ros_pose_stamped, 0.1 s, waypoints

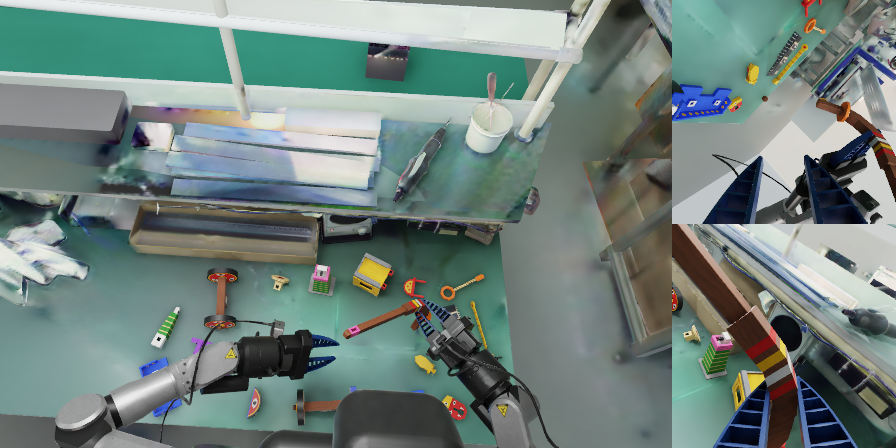R 387 -150 301, 77 61 -18, 61 -64 46, 20. L 285 51 228, 20 -88 -44, 72 -17 67, 35. Camera 57 56 1356, 45 1 -89, 6 -100 2
right_pose: {position: {x: 0.3866, y: -0.1505, z: 0.3013}, orientation: {x: -0.644, y: -0.419, z: -0.637, w: 0.056}}
right_gripper: {position: 0.0200}
left_pose: {position: {x: 0.2847, y: 0.0513, z: 0.2278}, orientation: {x: 0.754, y: 0.389, z: -0.132, w: 0.513}}
left_gripper: {position: 0.0347}

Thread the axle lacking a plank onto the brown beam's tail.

right_pose: {position: {x: 0.3886, y: -0.1854, z: 0.3063}, orientation: {x: -0.658, y: -0.394, z: -0.641, w: 0.029}}
right_gripper: {position: 0.0059}
left_pose: {position: {x: 0.2553, y: 0.0396, z: 0.1978}, orientation: {x: 0.767, y: 0.439, z: -0.114, w: 0.453}}
left_gripper: {position: 0.0346}
